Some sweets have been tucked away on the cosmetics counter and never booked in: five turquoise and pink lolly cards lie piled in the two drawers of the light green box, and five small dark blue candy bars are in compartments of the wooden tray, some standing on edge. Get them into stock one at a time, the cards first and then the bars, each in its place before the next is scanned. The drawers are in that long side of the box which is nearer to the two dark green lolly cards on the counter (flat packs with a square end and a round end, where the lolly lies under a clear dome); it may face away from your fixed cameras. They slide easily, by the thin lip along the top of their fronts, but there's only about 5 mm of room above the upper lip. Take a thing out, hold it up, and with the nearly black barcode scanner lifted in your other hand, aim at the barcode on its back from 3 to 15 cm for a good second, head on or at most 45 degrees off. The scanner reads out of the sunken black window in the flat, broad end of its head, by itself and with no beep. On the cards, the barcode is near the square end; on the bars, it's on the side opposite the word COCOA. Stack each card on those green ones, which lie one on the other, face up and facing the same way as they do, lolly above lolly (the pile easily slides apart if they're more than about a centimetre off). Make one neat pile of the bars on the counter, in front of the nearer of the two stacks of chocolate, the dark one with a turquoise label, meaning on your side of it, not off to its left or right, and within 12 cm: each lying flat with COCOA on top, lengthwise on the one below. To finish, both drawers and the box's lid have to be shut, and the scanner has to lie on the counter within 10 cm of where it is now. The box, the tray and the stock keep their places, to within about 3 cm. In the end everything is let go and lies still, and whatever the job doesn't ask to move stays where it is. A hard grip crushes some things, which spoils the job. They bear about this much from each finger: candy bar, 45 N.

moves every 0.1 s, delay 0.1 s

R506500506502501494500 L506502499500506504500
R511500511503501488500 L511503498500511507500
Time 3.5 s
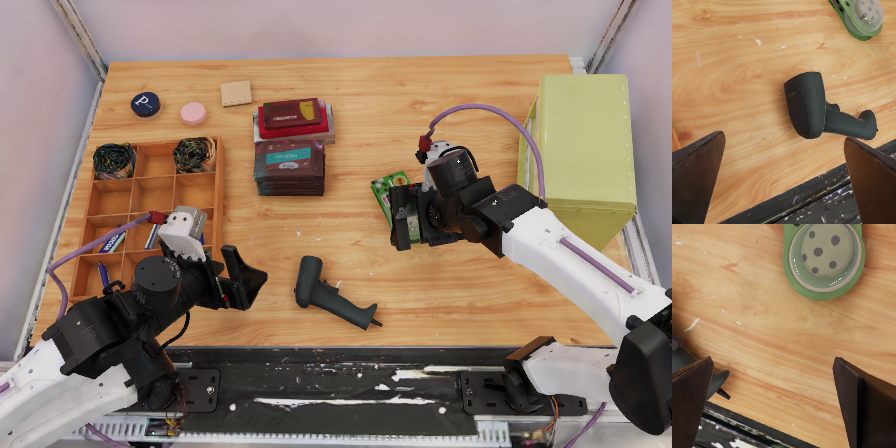C561 R528708357467581549594522527088 L458699341550544575585460467088

R518499518505502481500 L518505497501518511500
R522495525508502476500 L523502498502522512500
R524489529510501474500 L526495499504525511500
R526486529511501472500 L528489500506527510500
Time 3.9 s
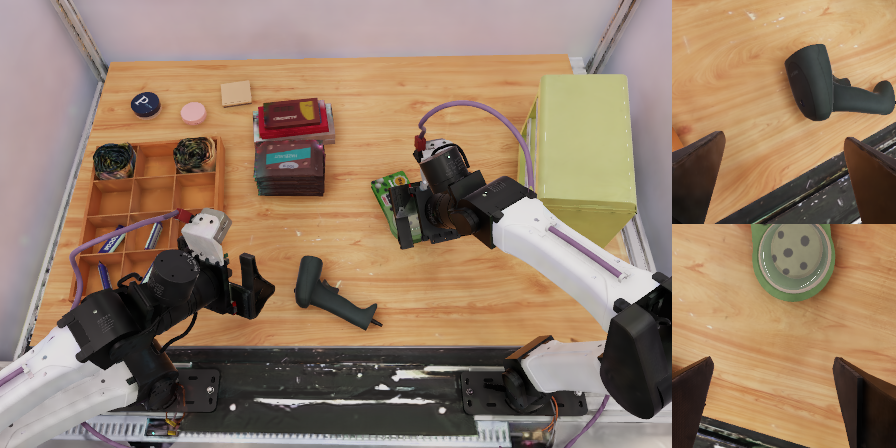C561 R533711361483585550597504526088 L462706338553557563584472454088

R528486529510501471500 L529483502508528508500
R529486528510501471500 L530482502508529507500
R531485528510501470500 L530483502508529507500
R532485527510501470500 L530484502508529507500
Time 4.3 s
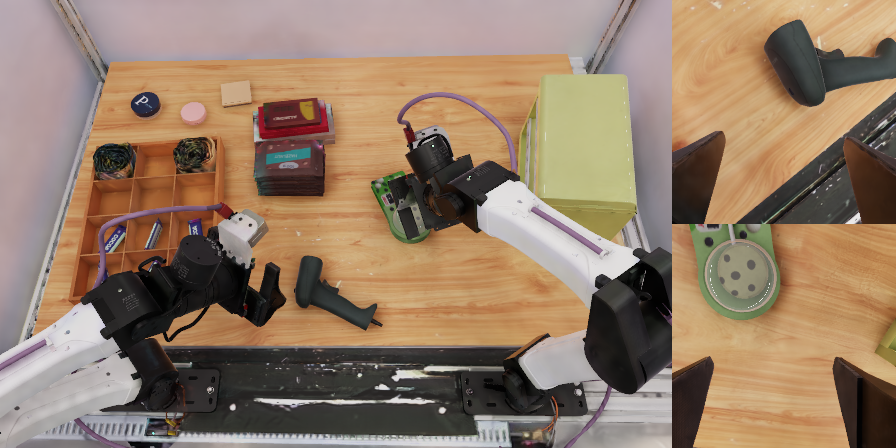C561 R540710368504583555594478525088 L468708337559565548573483434088

R531483527510501469500 L529484502507529507500
R530483528510502469500 L530485502507529507500
R530482528511502469500 L530486501506529507500
R529481529511502470500 L529487499506530507500
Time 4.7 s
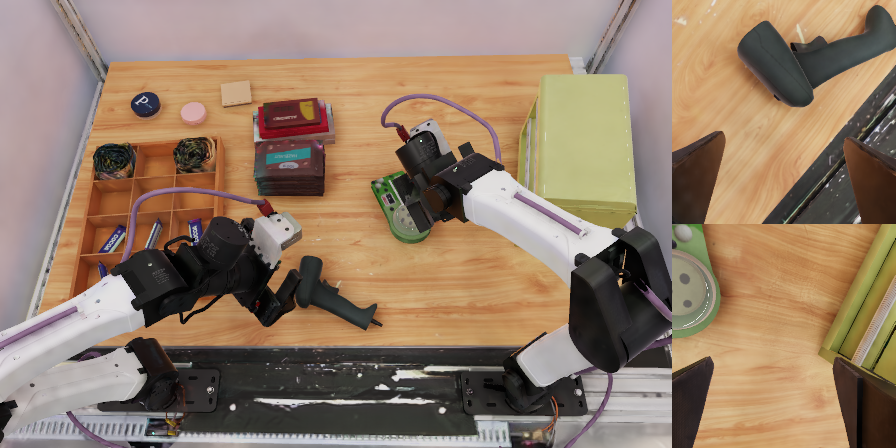C561 R549710374526577559584452524088 L474710338560573534557491419088

R528479531513502471500 L528490496505530508500
R527478533514502471500 L527493495504530509500
R527478534515502471500 L526494494504530510500
R528479533514502470500 L525495493503530511500
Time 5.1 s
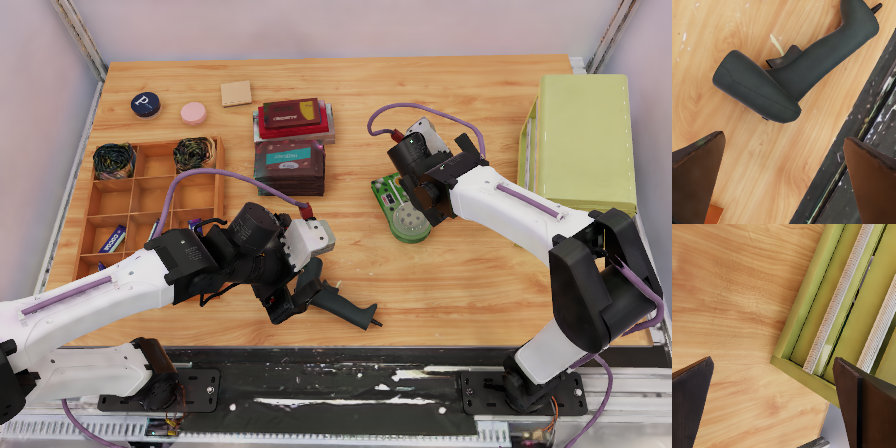C561 R556708381543564564569431523088 L481711337558579520535498406088

R530481531514503470500 L524496493503530511500
R532483528513503469500 L524497493503529511500
R531482527513504470500 L523499493502529511500
R529480526513504470500 L522500492502529512500
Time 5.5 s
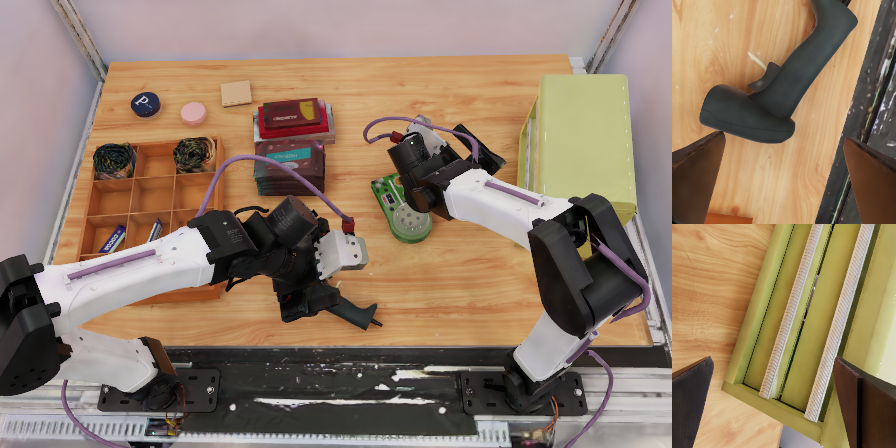C561 R564708388556546569547414519088 L488713336550587507510503401088

R527477527513505470500 L521502493501529512500
R526476526513506471500 L520503493501529512500
R524475525513506472500 L518504493500528512500
R521474522513506475500 L516503492500526511500
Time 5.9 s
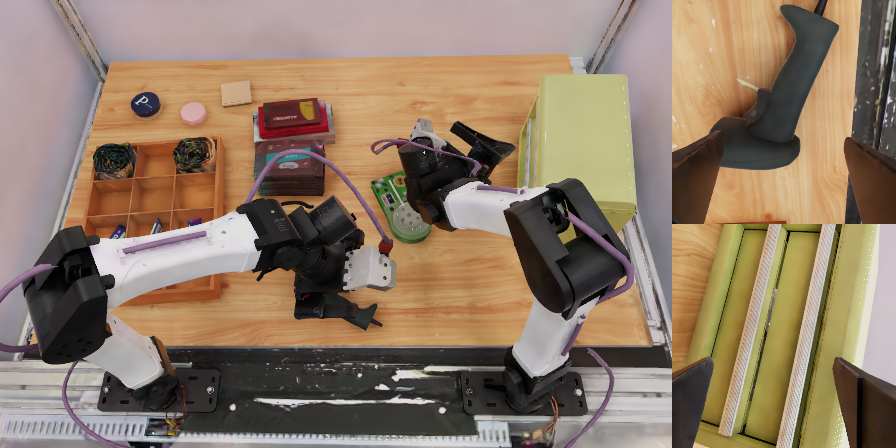C561 R572707396566525571521403514088 L495716335538593497485503401088

R516473516513506480500 L512501493499522509500
R515473511513506485500 L508499493499517507500
R515474505512505490500 L505497494499513505500
R515477502510505493500 L504496495499511503500
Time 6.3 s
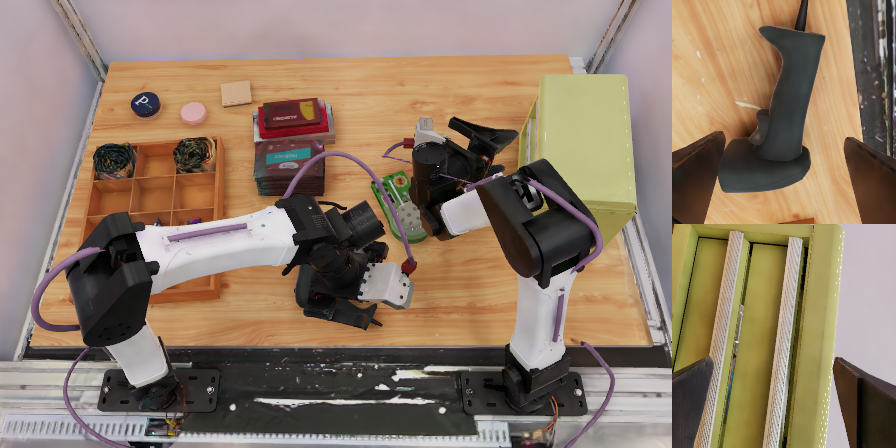C561 R576704401570508571502400509088 L498719334528596491468501405088

R515482500508504494500 L504496495499510503500
R513487501507504495500 L505496496499509503500
R513492501506503495500 L506496496499509503500
R512493501505502495500 L506496495499508502500
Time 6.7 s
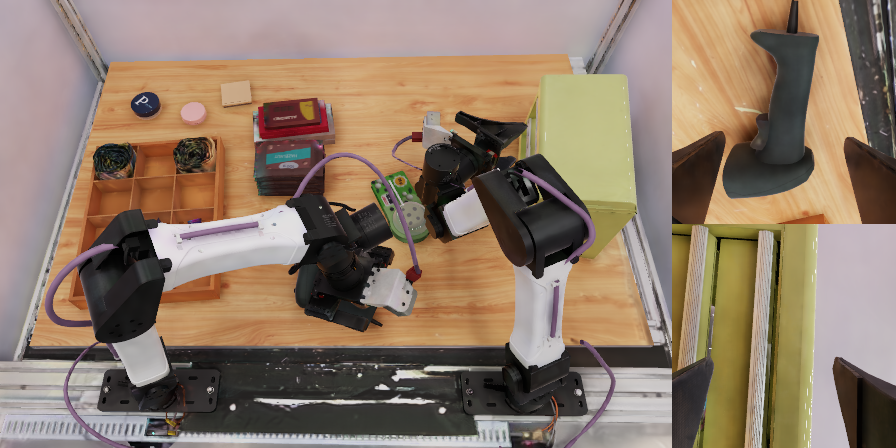C561 R579701402572500569496400505088 L499719334524596489462499408088

R508493501505501497500 L504495496499506502500
R505493500504501499500 L502494496499505501500
R502494500504500500500 L502493497499504500500
R501495501503500501500 L502493497499503500500
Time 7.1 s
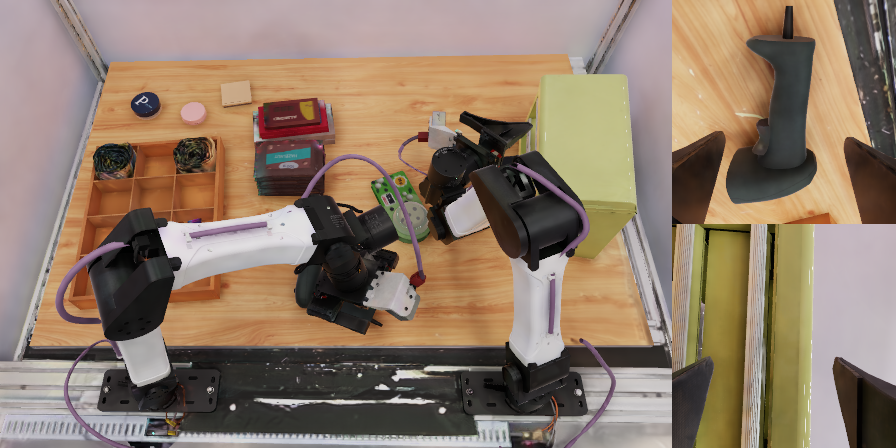C561 R581700401573497568493400504088 L499720333522597488459499409088

R501496501503500501500 L502493497
R501496501503500501500 L503494497
R501496501503500501500 L502497497
R501497501 L500499497
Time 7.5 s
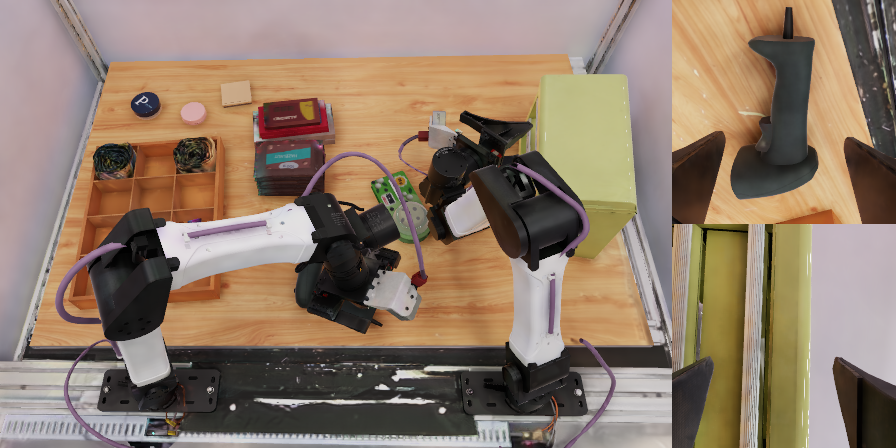C561 R581700401573497568493400502088 L500718333522597488457499410088

R501498501 L500501498
hold
hold
hold
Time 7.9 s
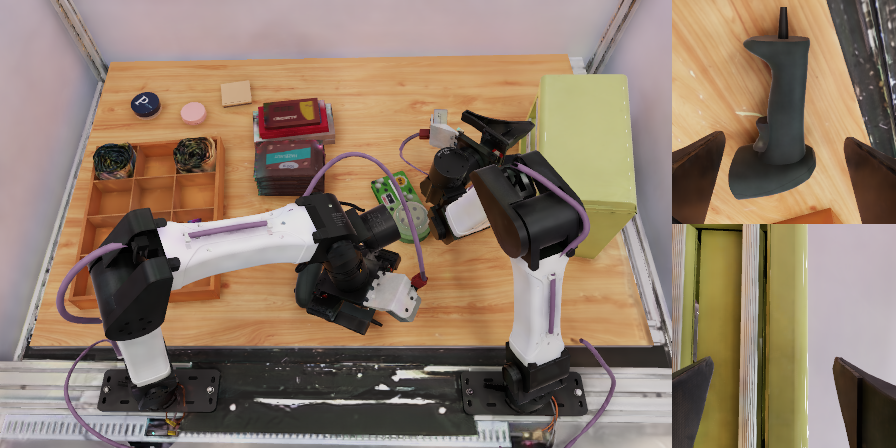C561 R582699401573496568494400501088 L500718333522597487457498410088

hold
hold
R507499499500500500489
R514499498500500500489
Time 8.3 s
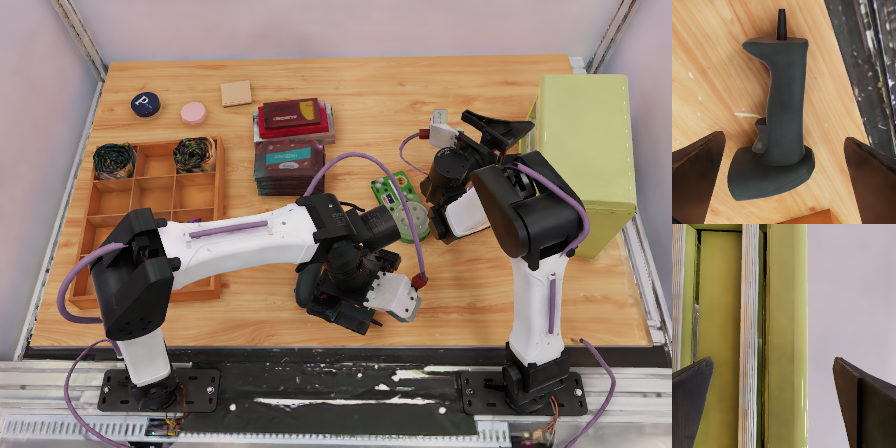C561 R582699402573496568494400501086 L500718333522597487457497410088

R519498497500500500492
R519498495
R515496495
R508493496502498501500
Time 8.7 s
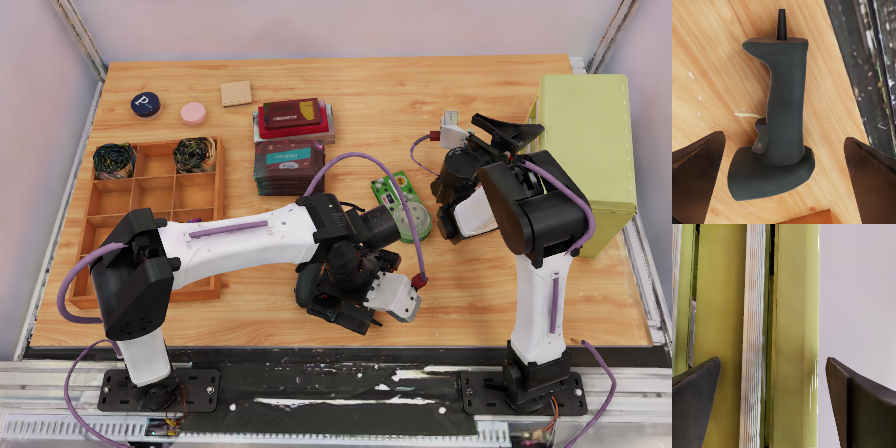C561 R588701401574497567492400504078 L500718333522597487457497410088

R503491496503498501500
R500490496504499502500
R500491496504499502500
R500491496504500502470
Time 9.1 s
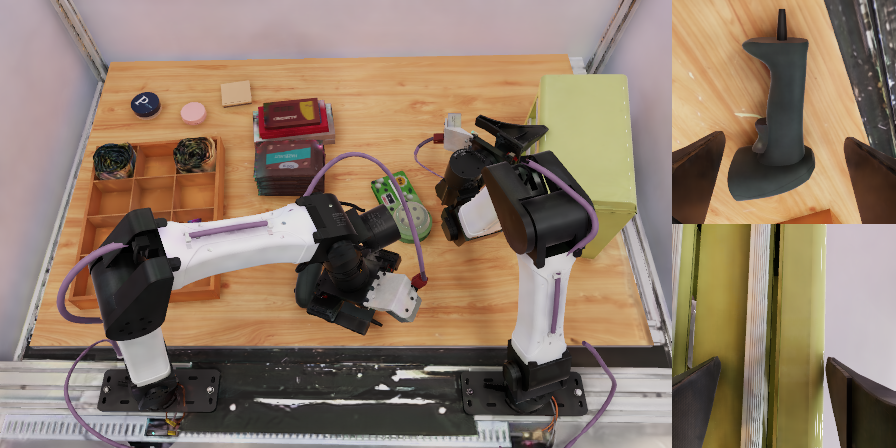C561 R588701401573497568492400504078 L500718333522597487457497410088

R500491496504500502470
R500492496503500502478
R501499497500501501491
R501499497500501501491
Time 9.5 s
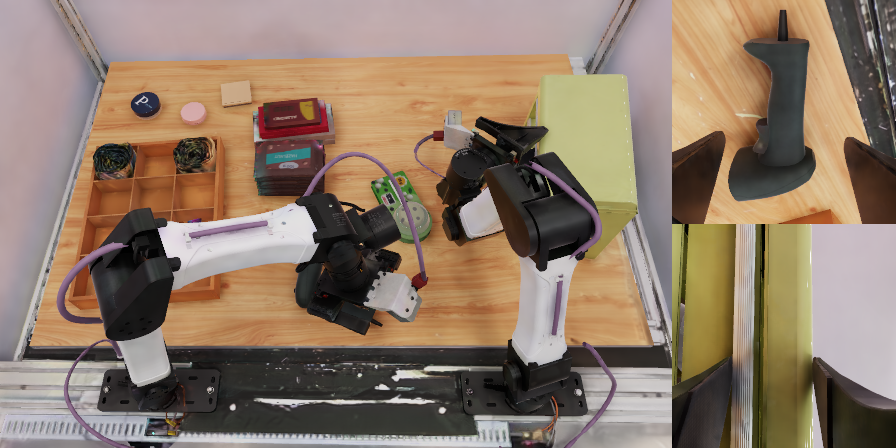C561 R588699401572496569493400501058 L500718333522597487457498410088

R501499497500501501491
R500499498501501505490
R498499499502501509490
R498499499503502514490
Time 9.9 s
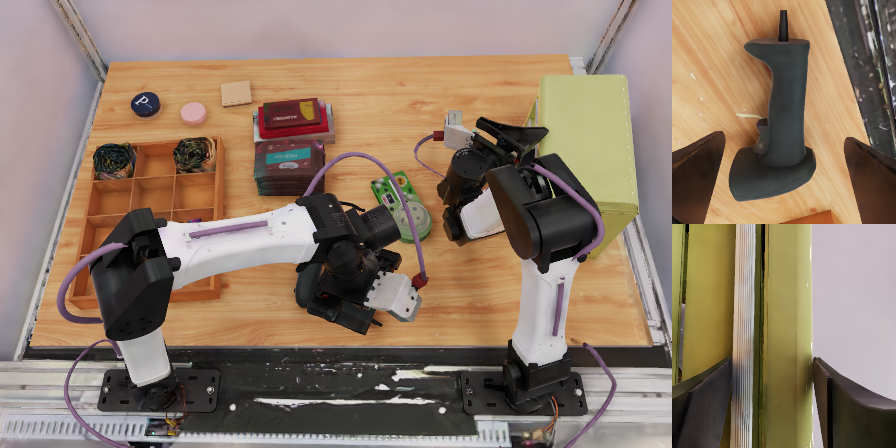C561 R588699401572498570496400501058 L500718333522597487457498410088

R498499500503502516490
R497500500504502517490
R495500502504502518490
R494500504505502518490
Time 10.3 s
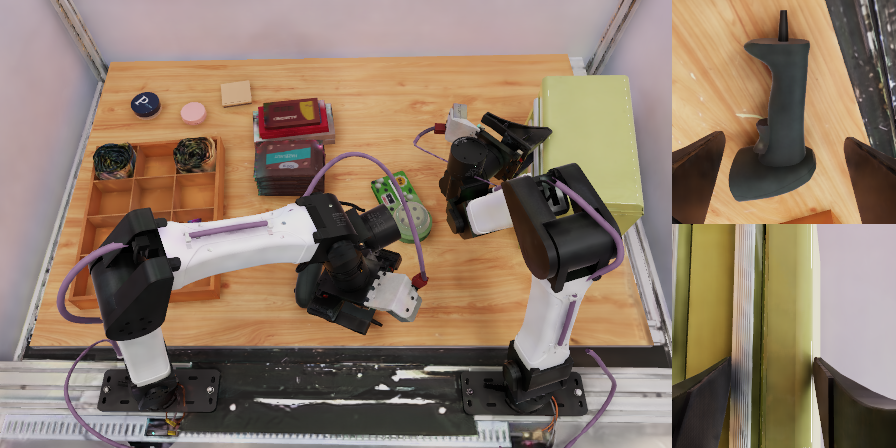C561 R588698400572506569510401499060 L500718333522597487457498410088

R493501504505502519490
R493501504505501519490
R492501505506501520490
R491502505507500521490
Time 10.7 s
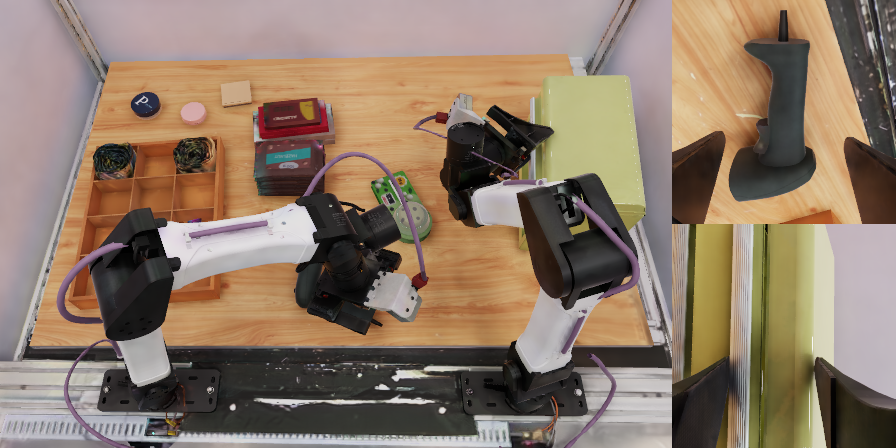C561 R587698400572516568524403497062 L500718333522597487457498410088

R490502507507500522490
R491503507507499518490
R492503507506499514490
R493503508507499511490
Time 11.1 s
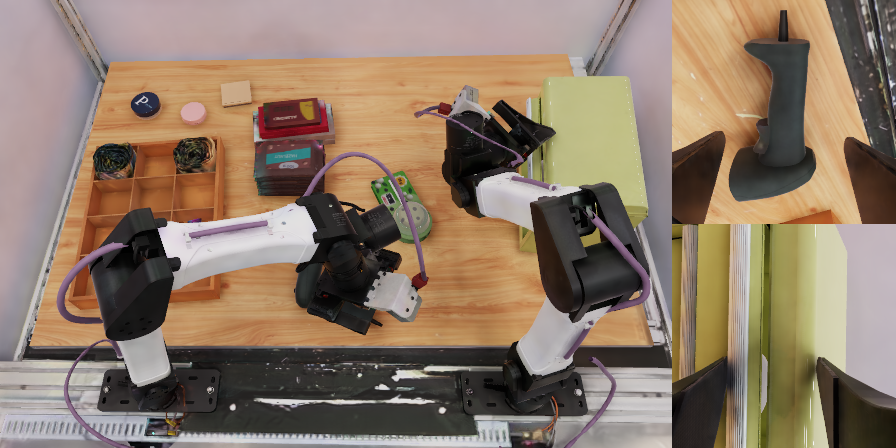C561 R587697399571522567533406496064 L500718333522597487457498410088

R493504509507499510490
R493504510507499509490
R493504510507499509490
R493504510507499509490
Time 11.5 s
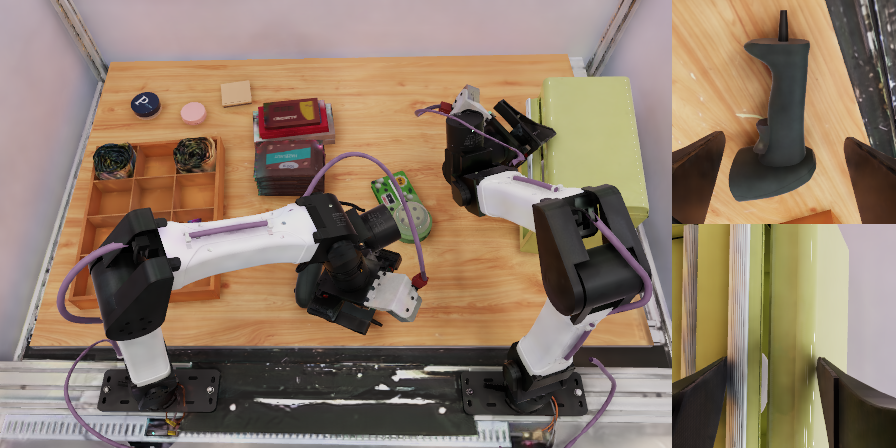C561 R586697399571523567534406496065 L500718333522597487457498410088

R493503509507499508490
R494503509507499508490
R494503508507499506490
R495502507506499505490
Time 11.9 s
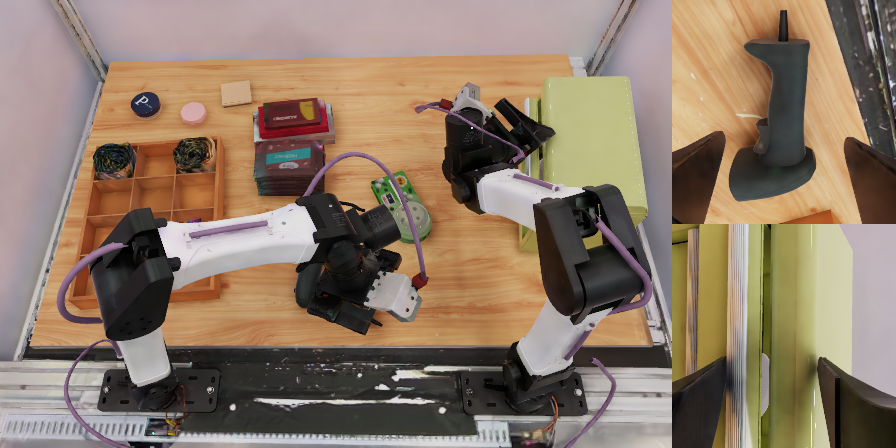C561 R586698400570525567538408494067 L500718333522597487457498410088

R497502506504499503490
R498501505503499503490
R499500503503499502490
R499500503
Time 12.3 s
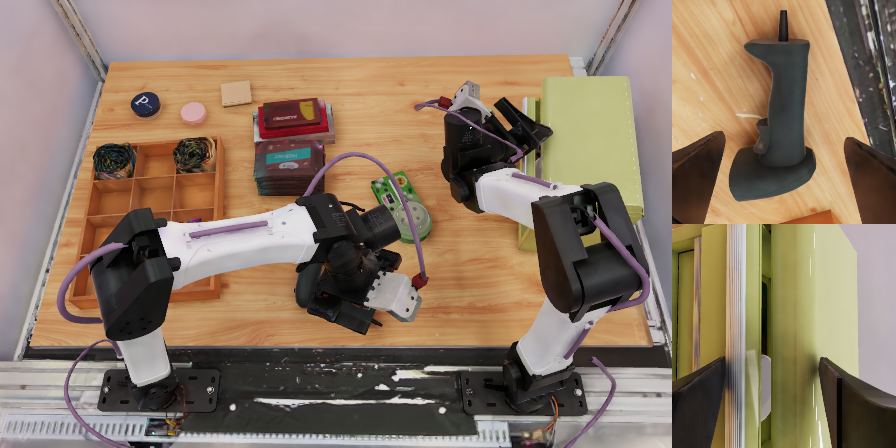C561 R585699400569524568540409492068 L500718333522597487457498410088

R499500502
R499499502
hold
hold
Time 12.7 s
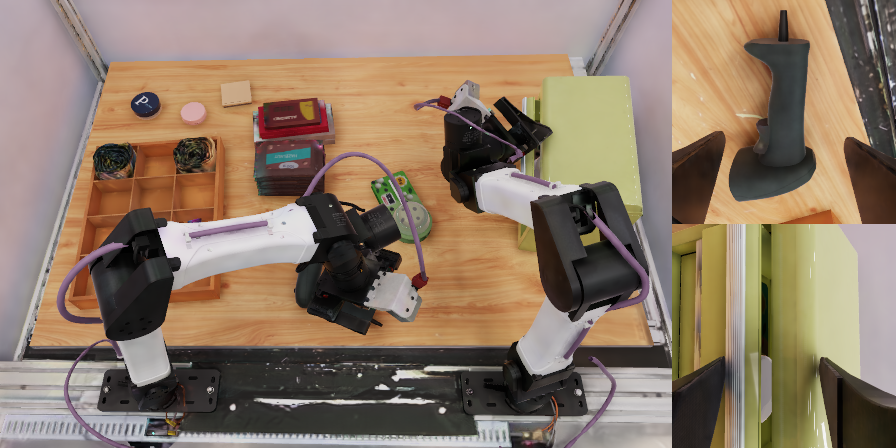C561 R585699401569524568541409491068 L500718333522597487457498410088

R499499500501500500514
R500499500500500500512
R501499499500500499511
R508501490490503491500
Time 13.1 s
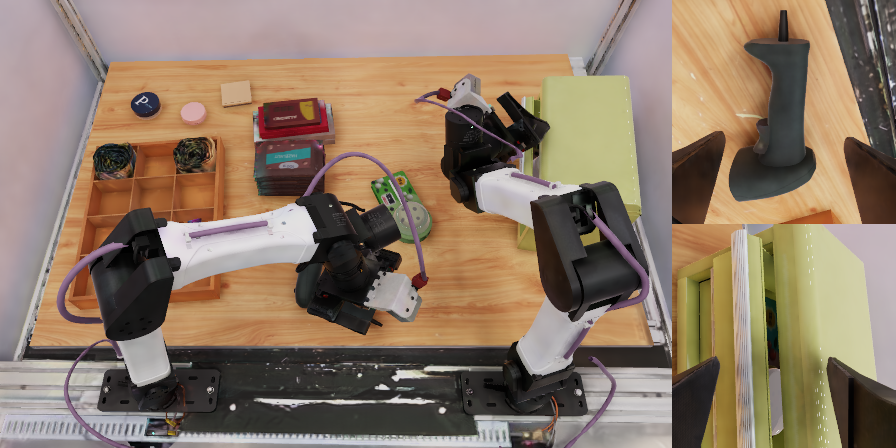C561 R581698405563523574552417482080 L500718333522597487457498410088

R510502486486504487500
R511502486485504487500
R507503487485504482500
R502504489485504479500
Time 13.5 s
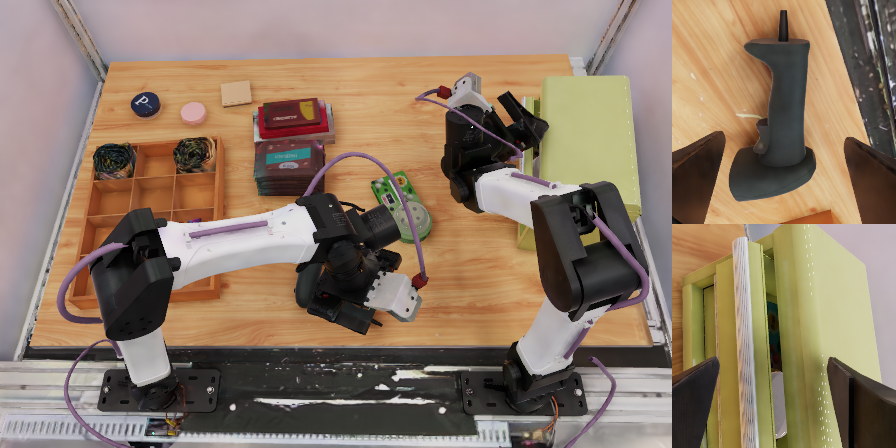C561 R582698404565523573549415483080 L500718333522597487457498410088

R496504492487503477500
R491505495488502477500
R490503496490502477500
R492502495491502477500
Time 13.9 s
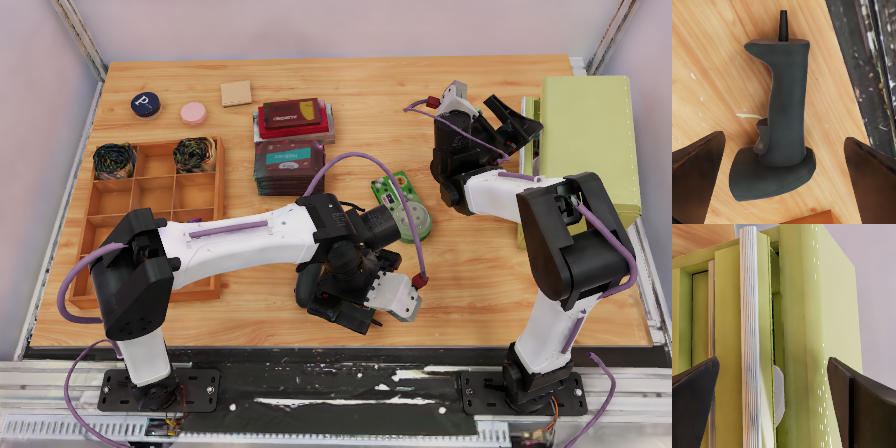C561 R580700404569517571535407489080 L500718333522597487457498410088

R499506493492503482500
R505509492493502486500
R510511491494502490500
R511513492495502492500
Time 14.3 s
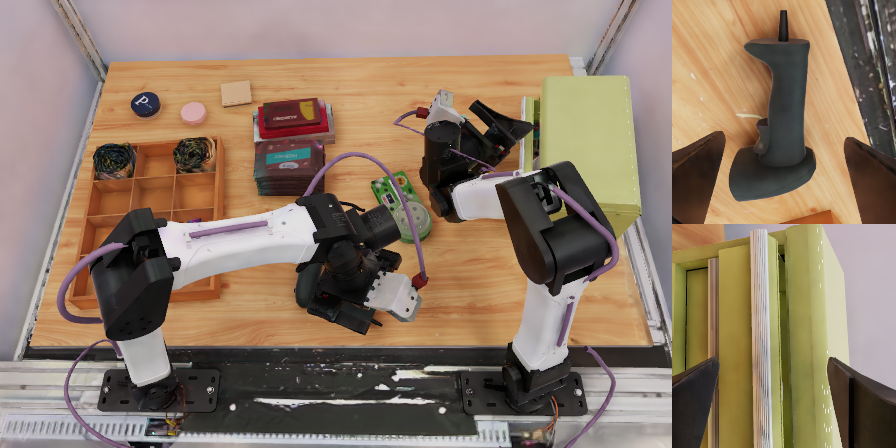C561 R579701404570511570525404491080 L500718333522597487457498410088

R509511493494502494500
R508508494494502494500
R507505494494502494500
R506504494494501494500
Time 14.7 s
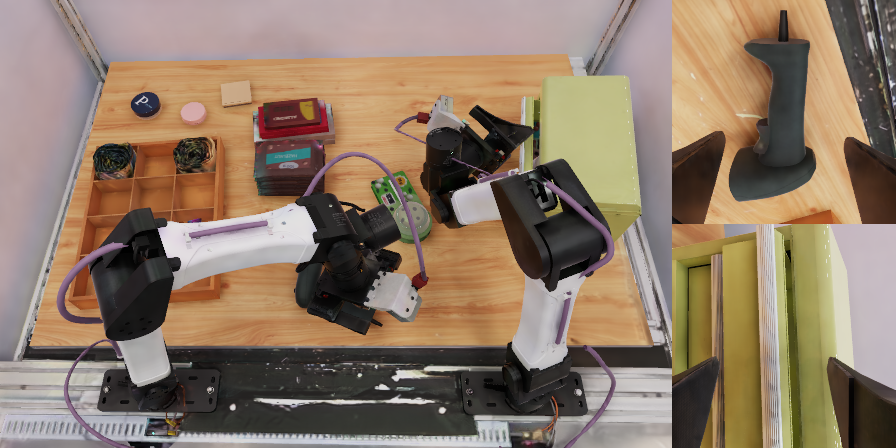C561 R579703404570510570524404490080 L500718333522597487457498410088

R506506494493501494460
R506507493492501494460
R505506495493501495460
R504504496495501496465
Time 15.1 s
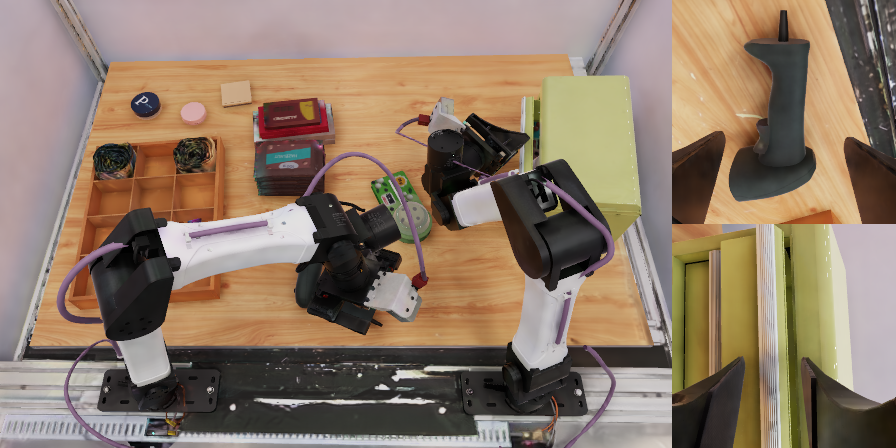C561 R580704403571510570521403493038 L500718333522597487457498410088

R502503498497501498469
R501502498498501499484
R501500499499501500490
R501500499500501500490
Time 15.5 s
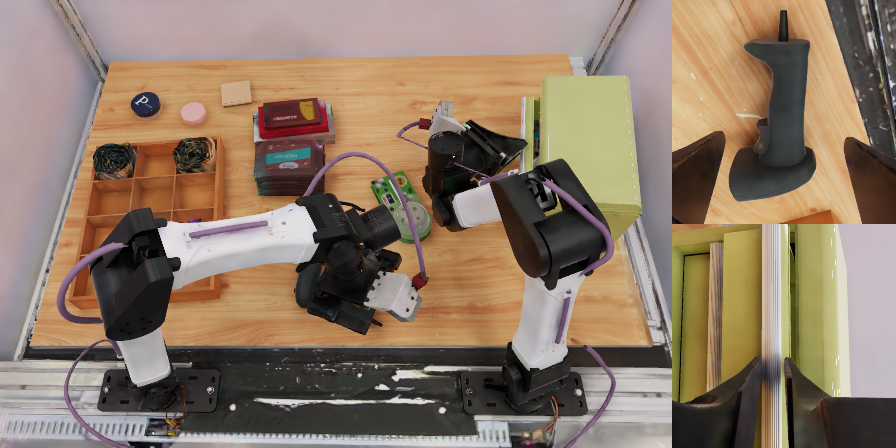C561 R581704402571511569519402495018 L500718333522597487457498410088

R501501499500501500490
R496501500
R492501502
R489501502
R490501502
R488501503
R486502504
R484502504
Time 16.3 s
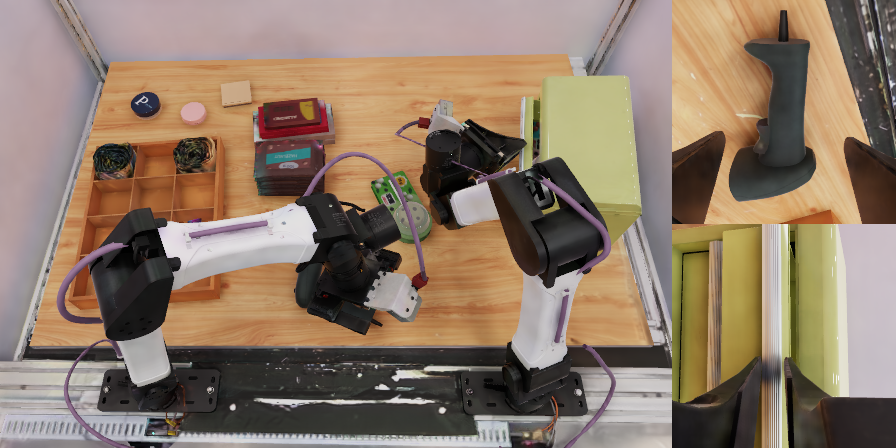C561 R580704403573510568518402495017 L500718333522597487457498410088

R483502505
R485502504
R488502504
R490502504
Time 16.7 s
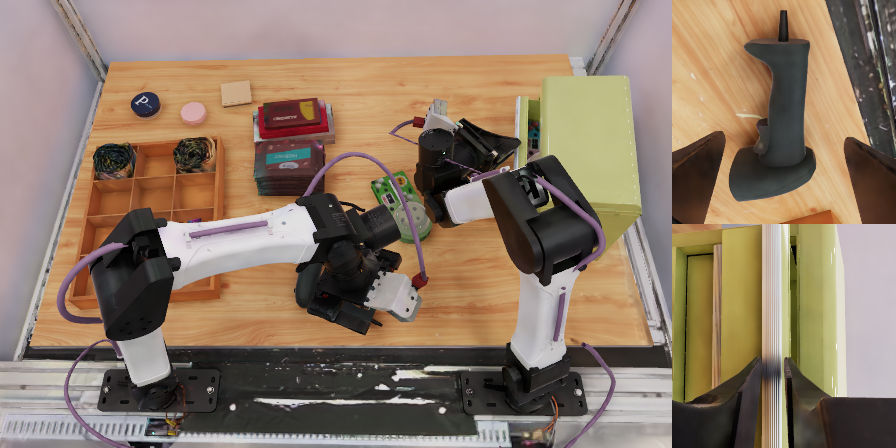C561 R578704403573510567517402496017 L500718333522597487457498410088

R491502503
R491502503
R491502503
R492502503
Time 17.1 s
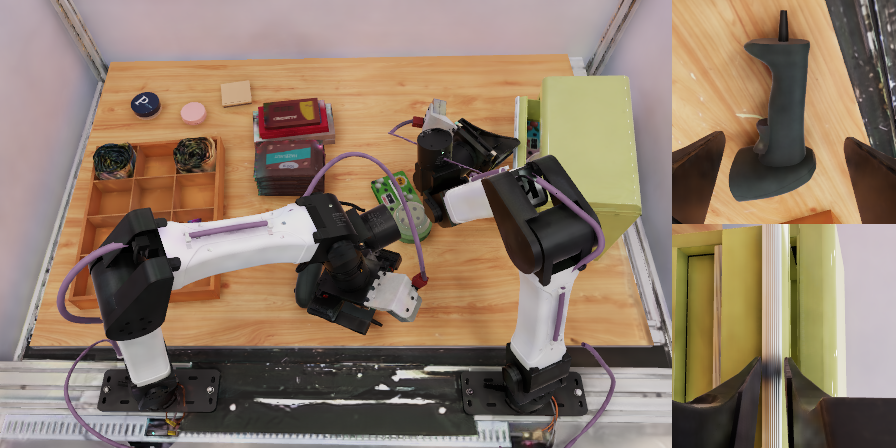C561 R577704403573510567517402496017 L500718333522597487457498410088

R494502503
R496502502
R498502502
R498501502
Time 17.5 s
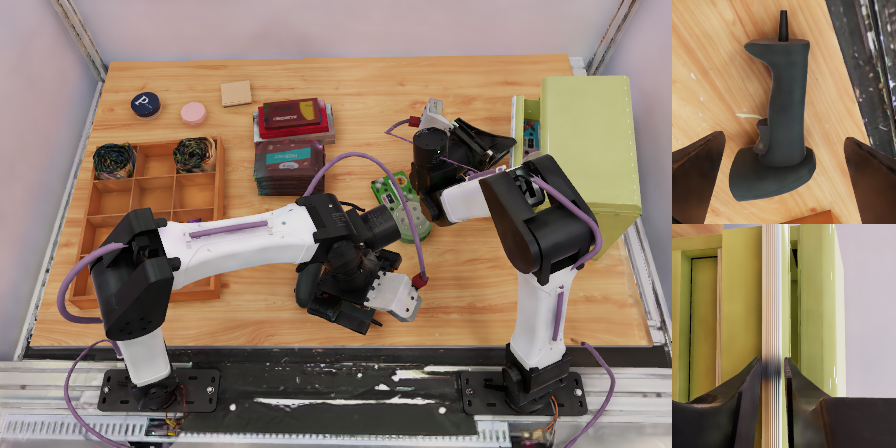C561 R576704403573510567518402496017 L500718333522597487457498410088

R498501502
R498501502
R499502502
R499502502
R499501501
R490501503 L501510498500501500487
R479500505 L502519496500501500487
R470500507 L502531496500501500491
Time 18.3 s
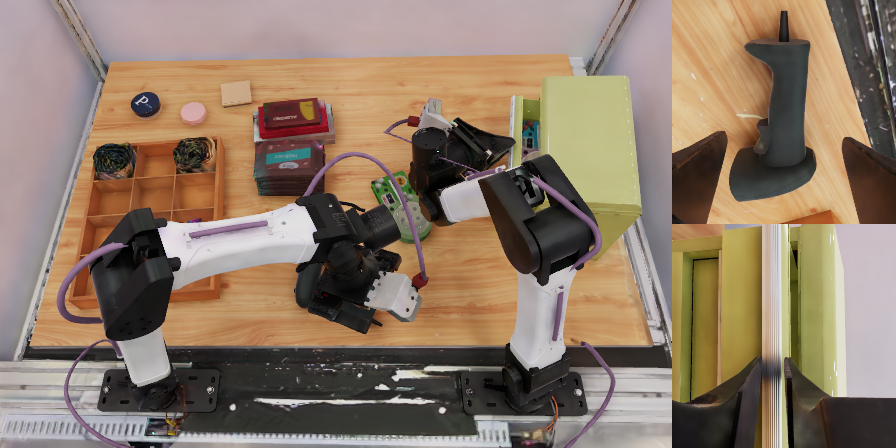C561 R574704404573510567518402495017 L501719333524596487457499410076

R466499507 L499543495
R468499507 L498544495
R469499507 L499541497
R480499506 L500527498
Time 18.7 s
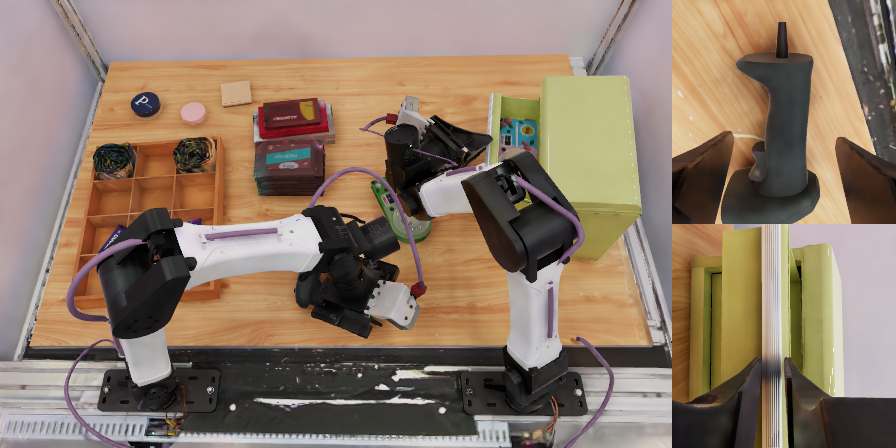C561 R563704406573510568518402495017 L501729332522597487456498410076

R489499504 L500517498
R499499502 L499511497
R500499502 L497510496
R500499502 L495511495
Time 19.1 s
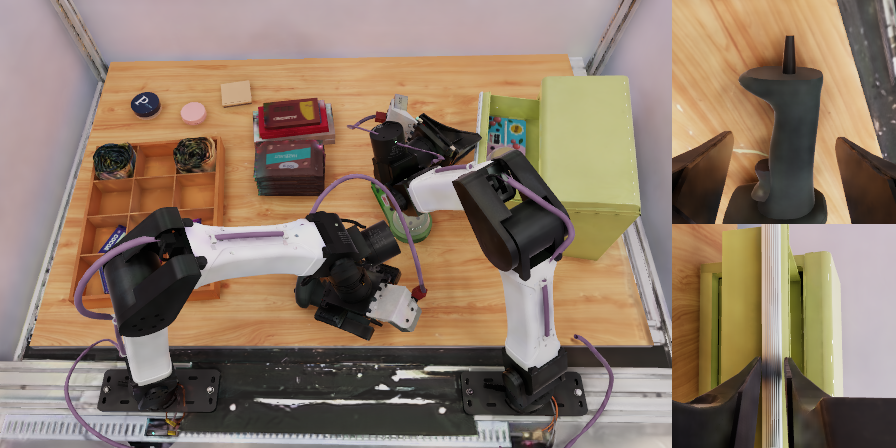C561 R561704406573510568518402495017 L502730333525596488456500410076

R500499502 L494510495
R500499502500500501523 L496507496499500502460
R500498502500500501523 L498503498500500501460
R500498502499500499520 L500500500500500500460
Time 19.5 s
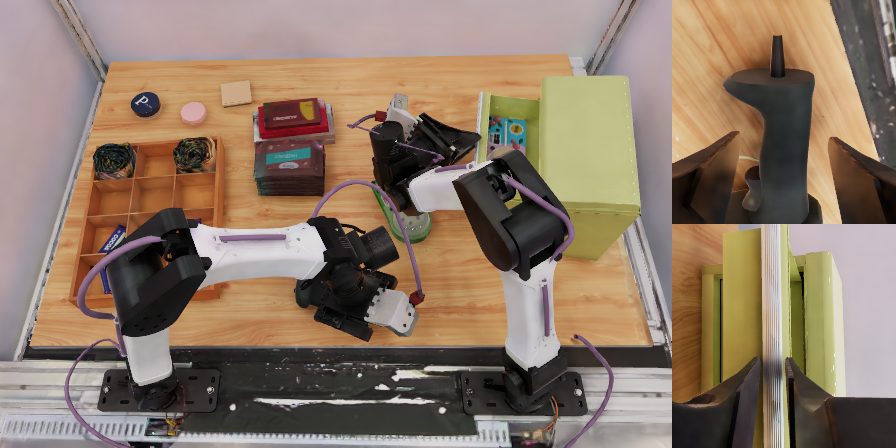C561 R560705407572511569522403493038 L501733332522597487456498410038

R502494500497501497500 L500500500500500500463
R502492499498501496500 L499500500500500500466
R502492499498501497500 L499500500500500500466
R503493498498501497500 L499500500500500500466
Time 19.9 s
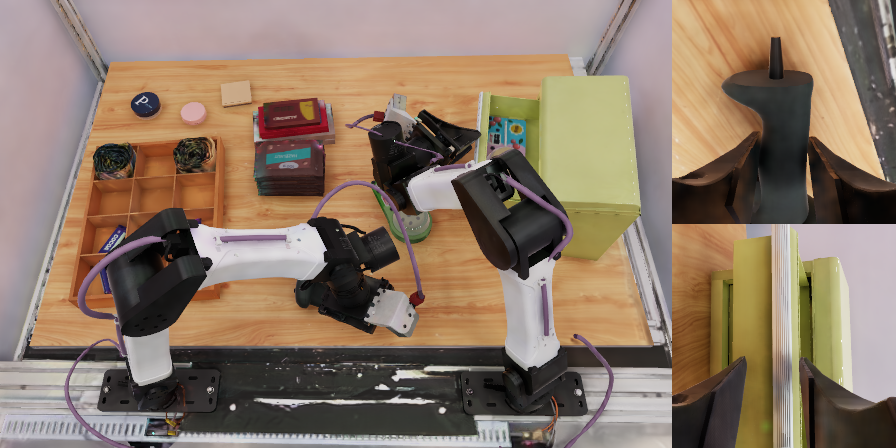C561 R560706407571512569521402495039 L501733332522597487456498410035

R492492500 L499485500
R481490502 L499470500
R482491502 L499470500
R485487500497497501500 L501456501
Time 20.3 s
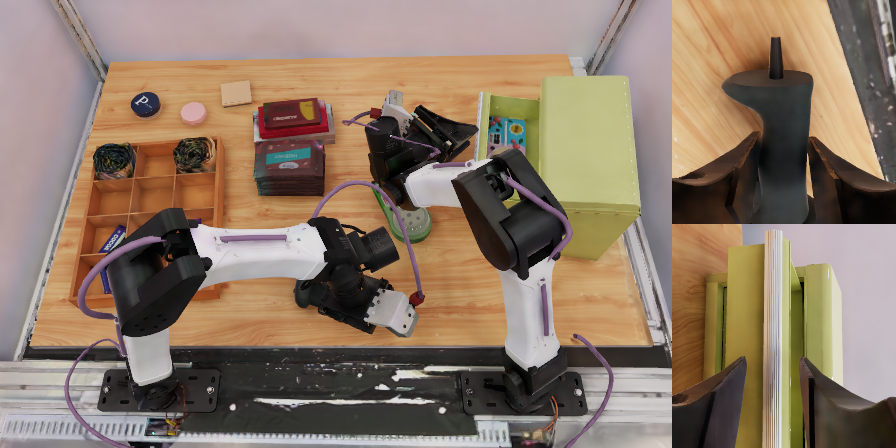C561 R555701410571511570521402494039 L499732331520597486456496410035

R493486497491494502500 L504445502502500497490
R497484498486491506540 L505449503502500496490
R496475501485488511540 L504457502502500496490
R497472501484487515537 L501470501502500497490
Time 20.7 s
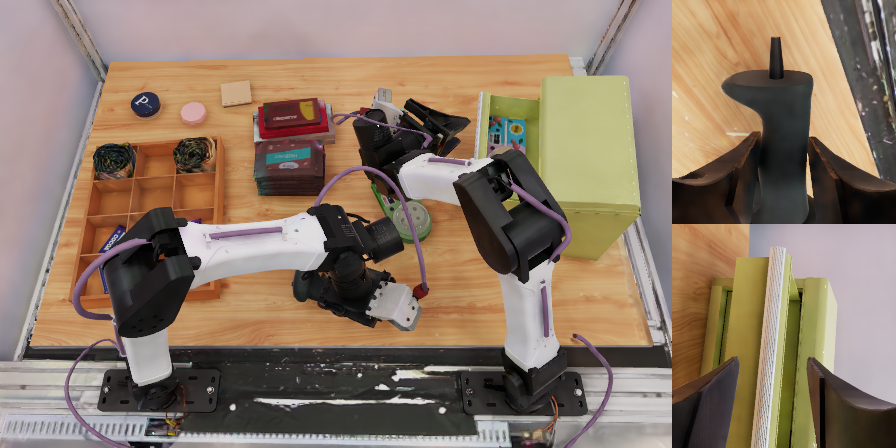C561 R553699410565520573522403508078 L501723332520597486456496410035

R498477500481487516510 L499479500
R502485498478488515506 L502479501502500497490
R505490497475488514500 L504479502502500496490
R507492493474489514500 L504480502502500496490
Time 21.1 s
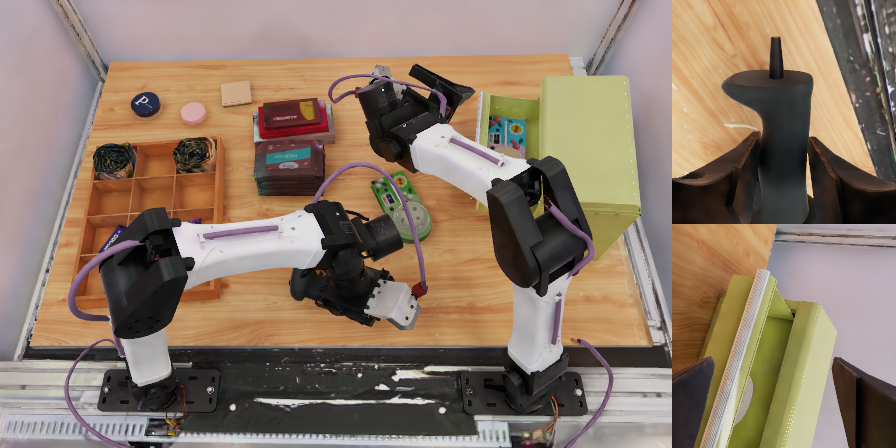C561 R551691413552541575532409526087 L499722331519597485456495411035

R508491490474489515500 L504484503502500496490
R509491487475489516500 L502491501
R510492485476488516500
R511495484476487516500 L499503500
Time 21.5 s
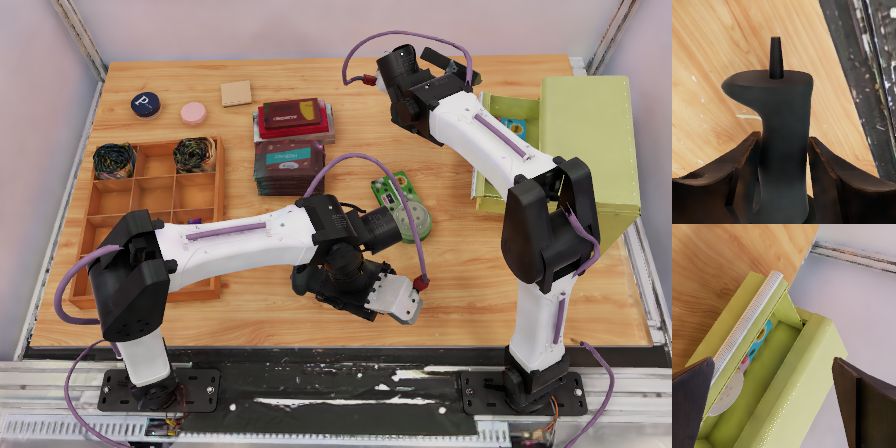C561 R554688413539563567540423549087 L501717332523597487456498410035

R511495484476486516500 L500504501
R511496484477485516500 L500504501
R510498484478483516500 L500504501
R510505483477482515500 L500503501
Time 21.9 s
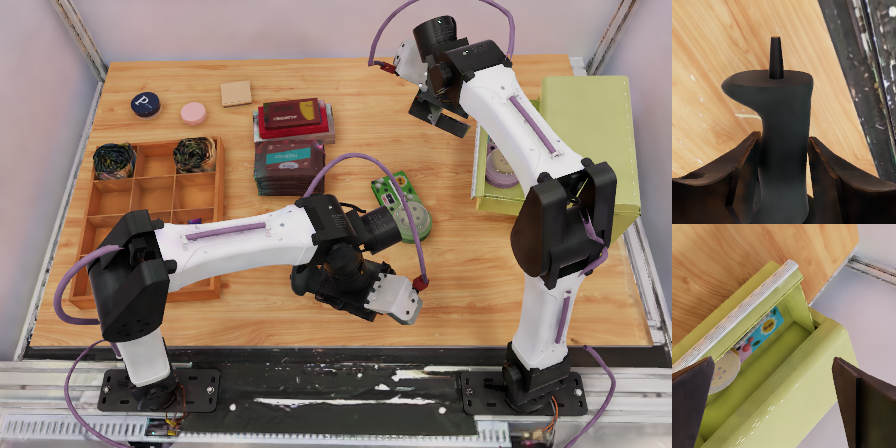C561 R559685411522579557544440566087 L500717332522597487456498410035

R510510482477481514500 L500503501
R511515482476480514500 L500503501
R512521482475479513500 L500503500
R511525482476480512500 L500503500
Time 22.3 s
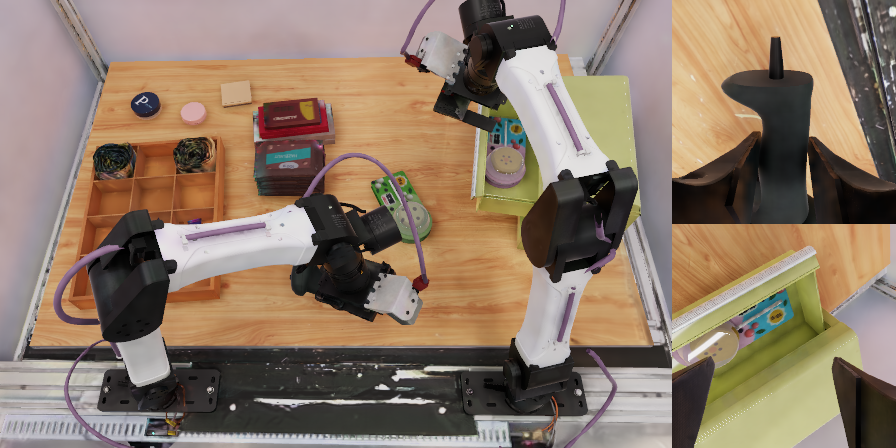C561 R565684408505590544540458581087 L500717332522597487456498410035

R508524481479481511500 L500503500
R504521481482484510500 L500503501
R500515484486487509500 L500503501
R499511488489489508500 L500503500
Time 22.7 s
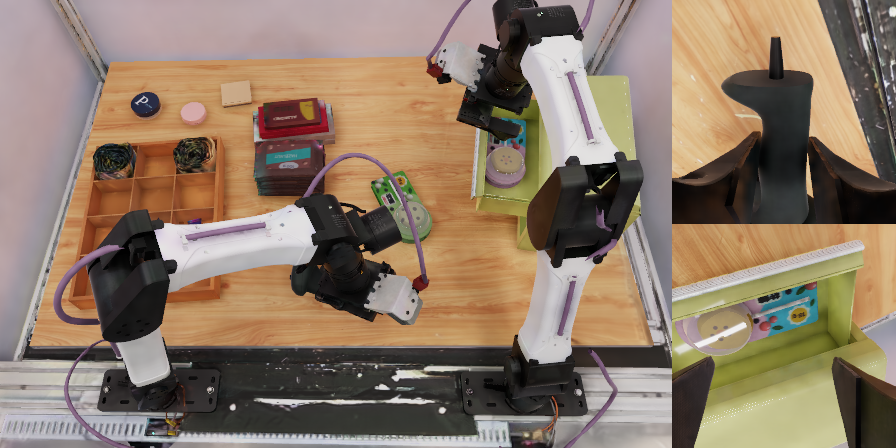C561 R570689404493595529530474592087 L501717332523597487456498410035

R500511489490491508500 L500503500
R501511489490492508500 L500503500
R502511489490493508500 L499503500
R502511489491494507500 L499502500
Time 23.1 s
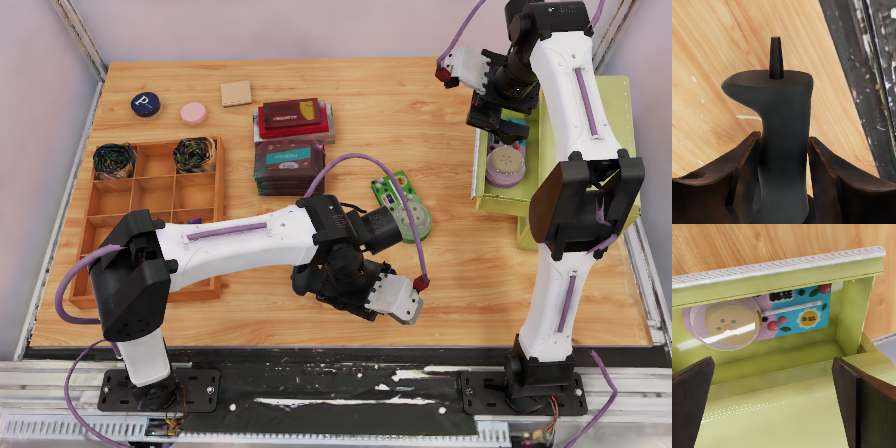C561 R572690403488597523525481595087 L501718332522597487456498410035

R501511489491494507500
R498509490493496506500
R496507492494497505500
R495506493495498505500
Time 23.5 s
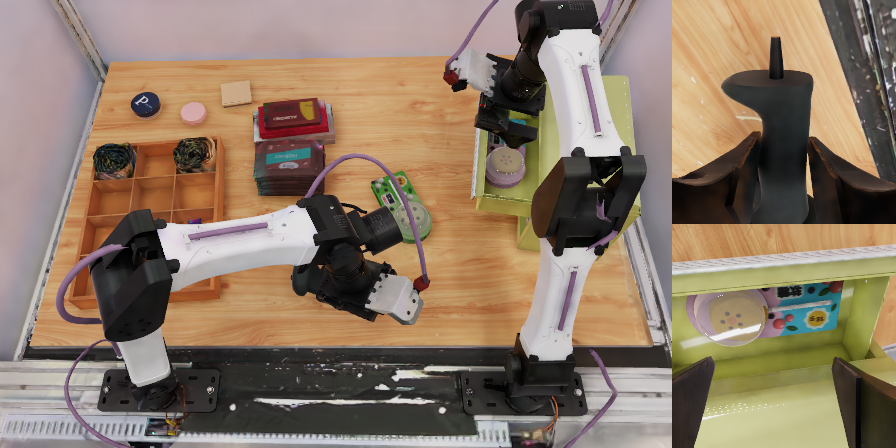C561 R573692402485597518522485596087 L501718332522597487456498410035

R495506494496499504500
R495506494496499504500
R496506495496499504500
R496506495496499504500
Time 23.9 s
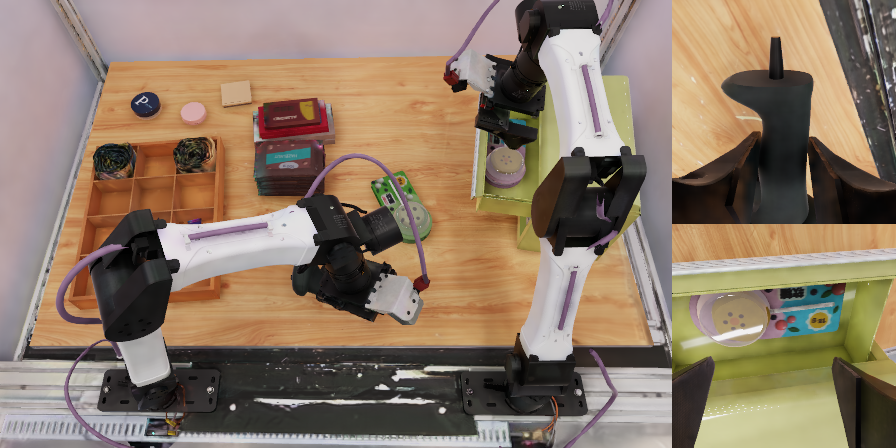C561 R573692401483597517521486597087 L501718332522597487456498410035

R498505496497500503500
R499503497
hold
hold
